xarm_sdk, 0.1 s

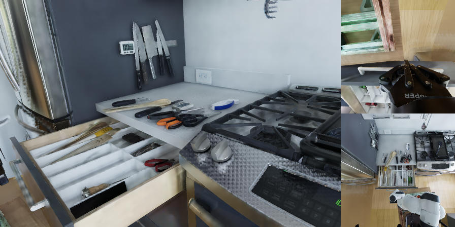R 106 301 -68, 9 -5 -99, 7 100 -4, 0. Camera 48 -498 321, 66 67 -33, 69 -72 -7
arm.set_servo_cartesian([106.3, 300.8, -68.1, -177.6, 5.6, 176.2])
arm.set_gripper_position(0)

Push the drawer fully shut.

arm.set_servo_cartesian([107.5, 326.4, -79.4, -179.7, 5.1, 176.0])
arm.set_gripper_position(3)
